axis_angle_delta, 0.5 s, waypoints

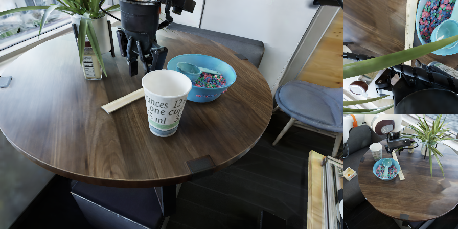R 686 179 48, 1 0 -100, -98 21 0, 52. Camera 431 498 294, 33 -67 -67, -85 -51 9

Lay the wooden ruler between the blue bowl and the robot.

position: -0.3 0.3 -4.2; rotation: -0.59 0.77 -0.25 0.6; gripper: 5.2
